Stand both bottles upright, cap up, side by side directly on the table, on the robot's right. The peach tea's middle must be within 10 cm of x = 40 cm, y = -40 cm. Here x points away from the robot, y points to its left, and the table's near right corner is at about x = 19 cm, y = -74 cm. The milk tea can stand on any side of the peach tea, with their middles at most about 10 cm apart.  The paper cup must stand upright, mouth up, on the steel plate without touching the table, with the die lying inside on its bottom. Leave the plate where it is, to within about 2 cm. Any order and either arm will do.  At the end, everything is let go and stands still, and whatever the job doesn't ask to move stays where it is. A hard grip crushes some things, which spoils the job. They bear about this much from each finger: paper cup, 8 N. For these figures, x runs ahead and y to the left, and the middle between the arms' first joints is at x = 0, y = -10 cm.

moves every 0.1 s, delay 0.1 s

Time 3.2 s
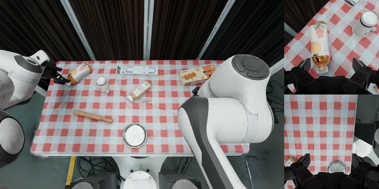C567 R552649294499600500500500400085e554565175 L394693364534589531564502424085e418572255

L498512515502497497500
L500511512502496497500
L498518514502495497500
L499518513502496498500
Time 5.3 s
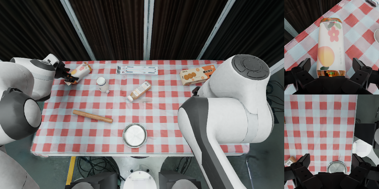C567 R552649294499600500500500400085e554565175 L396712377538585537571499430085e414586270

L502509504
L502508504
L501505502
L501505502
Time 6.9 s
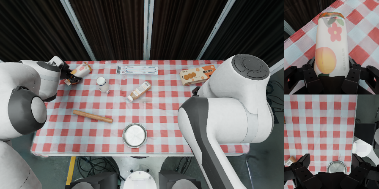C567 R552649294499600500500500400085e554565175 L398718379537585537571499430058e414591274

L500487500
L503470498496498500490
L505456498493495500490
L518449493488493500490
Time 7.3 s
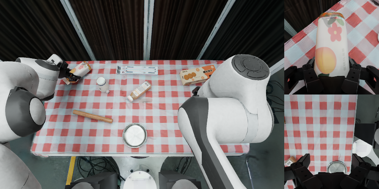C567 R552649294499600500500500400085e554565175 L398712378537586535573497432058e415588272

L529452488486491500490
L540461483484490501490
L543466483485489501490
L537477483487491501490
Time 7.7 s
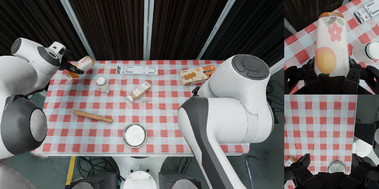C567 R552649294499600500500500400085e554565175 L409696374533591524580486442058e424578264

L530483486490493501490
L526486488491493500490
L518489492494496500490
L520489492494496500490
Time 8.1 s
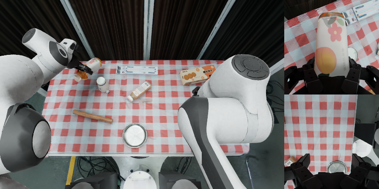C567 R552649294499600500500500400085e554565175 L425689368531594511587477456058e430573258

L524490489492494500490
L533488487491494501490
L523489493494496501490
L519492491494495501490
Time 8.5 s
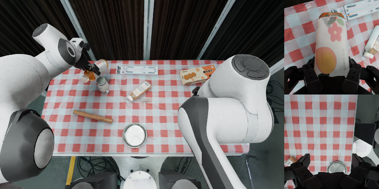C567 R552649294499600500500500400085e554565175 L437686363530595503589473465058e433571256

L521492489492493500490
L534490487491494500490
L525490493494496500490
L519493493494496501490
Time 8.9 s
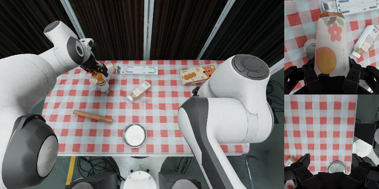C567 R552649294499600500500500400085e554565175 L448684358531595495592469475058e436571254

L522494490492494500490
L534493487491493500490
L525493494494495500490
L520495493494496500490
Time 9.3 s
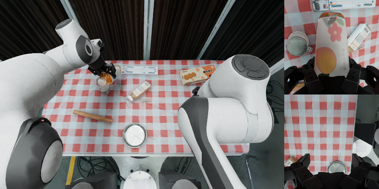C567 R552649294499600500500500400085e554565175 L459683354531594487593467486058e438571254

L522495491492494500490
L534495488491494500490
L526495494494496500490
L521496494494495500490
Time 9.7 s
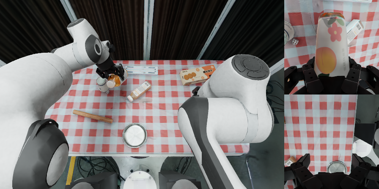C567 R552649294499600500500500400085e554565175 L470683349532592479594466497058e441572254

L524495491492493500490
L535495487491494500490
L526496494494496500490
L521497495494495500490
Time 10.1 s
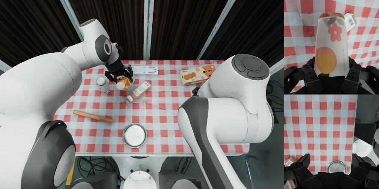C567 R552649294499600500500500400085e554565175 L481683344534590472594467508058e444573255

L523497492492494500490
L535496487491494500490
L527497493494496500490
L521497494494495499490
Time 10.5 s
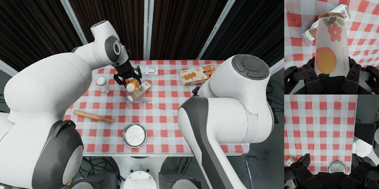C567 R552649294499600500500500400085e554565175 L492683340536586465593469519058e447575257

L524497492492493500490
L535498487490494500490
L527498492494496500490
L521498494494495499490
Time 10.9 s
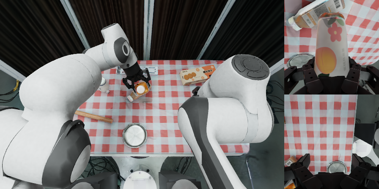C567 R552649294499600500500500400085e554565175 L502683336539583459591471529058e449577258

L522497492492493500490
L535499487490494500490
L528500493494496500490
L523499494494496500490
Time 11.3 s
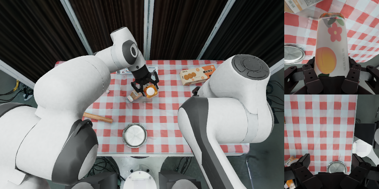C567 R552649294499600500500500400085e554565175 L515685331543577453588475539058e453580261

L523498492492494500490
L534500488491493499490
L526501493494495500490
L522500494494496500490
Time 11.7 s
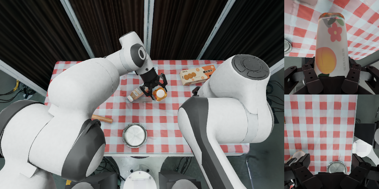C567 R552649294499600500500500400085e554565175 L526686327547572448585480549058e456583262

L525499493492494500490
L535502488490493499490
L525503492494496500490
L522502494494496500490
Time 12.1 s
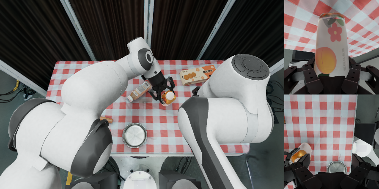C567 R552649294499600500500500400085e554565175 L537689322551566445581486557058e459587264

L525501493492494500490
L534506488490493499490
L524506492494496500490
L517506496495496500490
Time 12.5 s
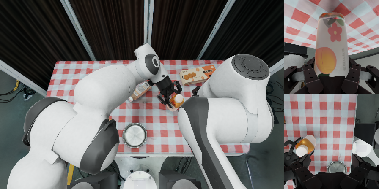C567 R552649294499600500500500400085e554565175 L548692318555560442576493565058e462592266

L514505497494495500490
L518509495494496499490
L517510496495497500490
L513503498496497500490
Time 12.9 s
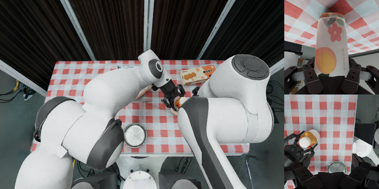C567 R552649294499600500500500400085e554565175 L554697316559555441572498569058e465596268

L507498500497498500490
L503501500
L501503501
L501504501
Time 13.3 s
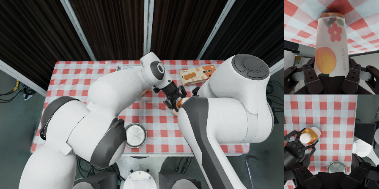C567 R552649294499600500500500400085e554565175 L556699315560553440570500571058e466598269

L501503501
L502502501
L501505501
L501505500
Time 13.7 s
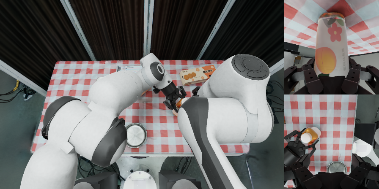C567 R552649294499600500500500400085e554565175 L556701315560553440570501571058e466599270

L501505500
L502505500
L502504500
L502504500
L501504501
L501504501
L501504501
L501505501
L501504501500500500522
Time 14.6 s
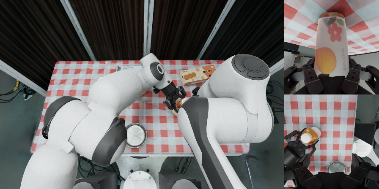C567 R552649294499600500500500400085e554565175 L556701315560553440571500571058e466600270

L501504501501500500522
L501505501501499500522
L501502500500499500515
L495493504500500500506
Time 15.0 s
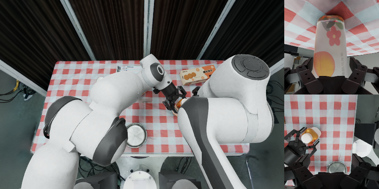C567 R552649294499600500500500400085e554565175 L557703316561553441570500571077e466600270

L490489509
L481484517
L477483519
L479485517
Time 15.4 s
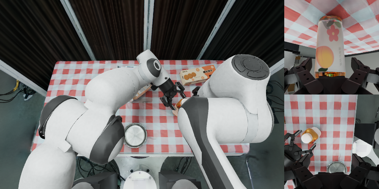C567 R552649294499600500500500400085e554565175 L552697321561553441570499571080e464599271

L476488511501501502500
L472491507502501503500
L466489507502500503500
L476492504
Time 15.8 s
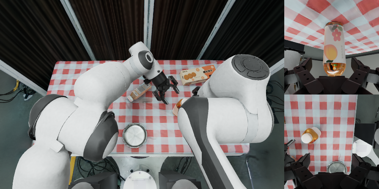C567 R552649294499600500500500400085e554565175 L543693325559555441571500571080e460597271

L476496501501500501500
L473498500502500502500
L463494502503500503500
L474493502
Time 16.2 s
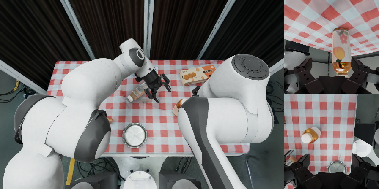C567 R552649294499600500500500400085e554565175 L530690328558558443570500571080e456591269

R496504503500499499500 L477496499501501501500
R492507506501498498500 L473499499502501502500
R490510509501497497500 L461496500502500502500
R494506506 L473493499
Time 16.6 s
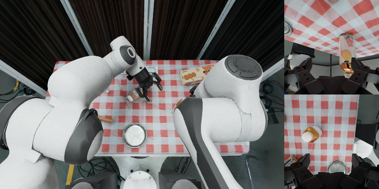C567 R550650295500600501502501400085e554565176 L520689328556560444571500571080e452587268

R490509509501497498500 L477497498501500502500
R483514515502495496500 L474500498502500503500
R476521519502494494500 L463496499503500502500
R485515513501496496500 L473495499
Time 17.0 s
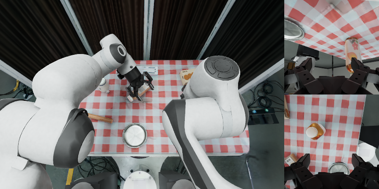C567 R545654299504600503508502400085e553563181 L509687328555563445570501571080e448583265

R487510513501496497480 L476497498501500502500
R483511515502495496480 L474499498502501503500
R473520520502494494483 L463496498502500503500
R482516514501496496493 L473496498
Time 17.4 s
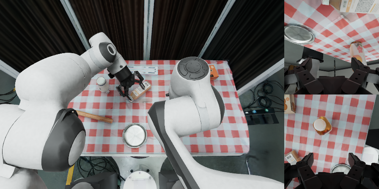C567 R538660305510599505516504401071e552560189 L497685328553566447571500571080e445580263

R486511514501496496500 L476498497501500501500
R483511516502495495500 L473500498502501502500
R473519519502494494500 L463496498503500502500
R483515514501496496500 L474495498
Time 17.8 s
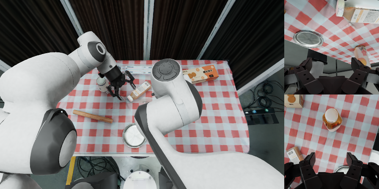C567 R528667312517598509525504403064e549557201 L482684328552568449570500571080e441576261

R487510515502496497500 L477497497501500502500
R483511517502495495500 L473499498502501503500
R473520519502494494500 L462497498502500502500
R482516514501496496500 L473496497
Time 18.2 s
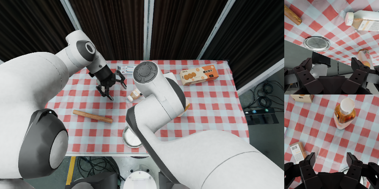C567 R520673318523597513533505406064e546557212 L471682328550571450570500571080e438574258

R487511515502496497500 L477498497501501501500
R484512517502495495500 L474499499502501503500
R474520520502494494500 L463496499503500503500
R483516515501496496500 L473496497
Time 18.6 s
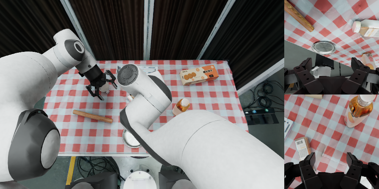C567 R512680324528595517540505409064e544558224 L459681328548573452570500571080e434572257

R487512515502496496500 L477497496501500501500
R483513516502494495500 L474499498501501502500
R475522519502494494500 L463497499502500502500
R485516514501497496500 L474496499
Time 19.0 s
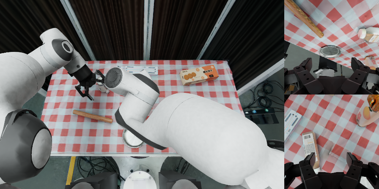C567 R505685330531593521547504412064e542561235 L449680327547575453570500571080e432571255

R488512515502496496500 L479496498502501502500
R485515516502494495500 L476498499502501503500
R478525519502494494500 L466496499502500502500
R486520515501497496500 L475496498
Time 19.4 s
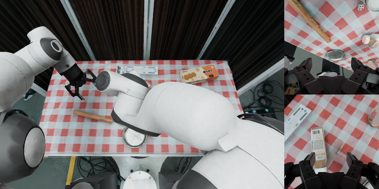C567 R497694337536589526555502416064e539567248 L436678327545578456570500571080e429570254

R494514514502497497500 L487498499
R496514512502495496500 L494499501501501502500
R493521511502496496500 L490499500
R493519510501497497500 L490499500
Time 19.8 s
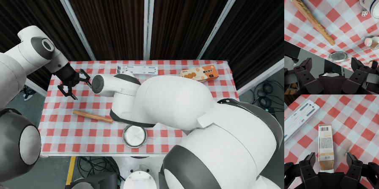C567 R493701342539587530560501420064e535573256 L430677327544579456570500571080e427570253

R497510510501497498500 L493499499
R499505506 L496499499
R500507503 L497500499
R501507503501500499500
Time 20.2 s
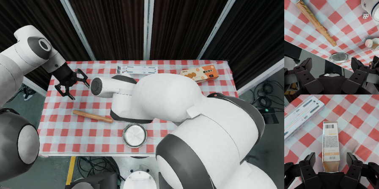C567 R492706344541586532562500422064e533576261 L427677327544579457570500571080e427570253

R502507503
R501507503
R501507503500499500500
R501507503
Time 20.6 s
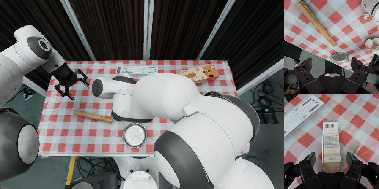C567 R493709345541585533562500422064e532578262 L427677327544579457570500571080e427570253

R501505502
R500502501
hold
hold
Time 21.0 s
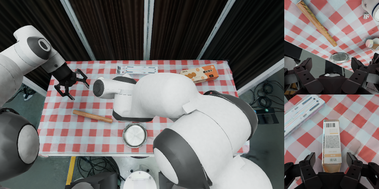C567 R493710346541585533563500422064e532579263 L427677327544579457570500571080e427570253

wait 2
R504505502500499499500
R507510503500497499500
R507516504
R505515504
R503512504
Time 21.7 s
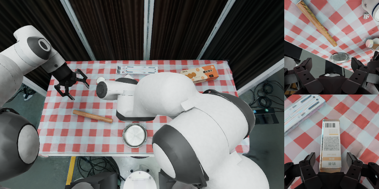C567 R495714347541585534565499424064e532580265 L427677327544579457570500571080e427570253

R502509504
R502508503
R501504502
R500504501
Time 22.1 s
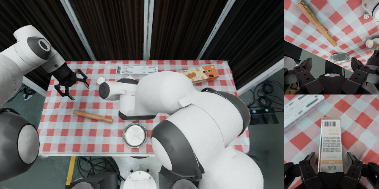C567 R497719348541585534565499424064e531583268 L427677327544579457570500571080e427570253

R501504502
R502507502
R502508503
R500504502500499501460
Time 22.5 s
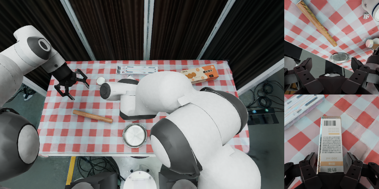C567 R497721348541585534565499424064e531584268 L427677327544579457570500571080e427570253

R500501501500499501460
R500499500500500500460
R501499500500500500460
R500499500500500500460
